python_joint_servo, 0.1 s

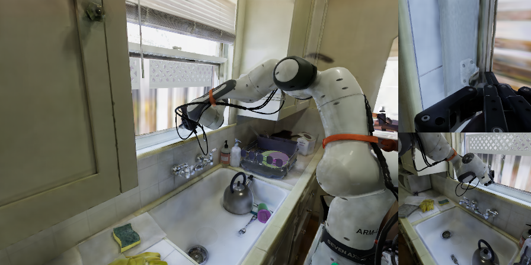R joints -31 32 30 -102 21 187 52, 830 -112 338, 82 4 -56, 56 1 83, 0. Camera 14 626 626, 65 -71 -29, -73 -68 3
arm.servo_j([-0.548, 0.562, 0.525, -1.773, 0.369, 3.269, 0.900])
arm.gripper.move(0.000)

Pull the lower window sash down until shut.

arm.servo_j([-0.592, 0.400, 0.511, -1.895, 0.453, 3.144, 0.949])
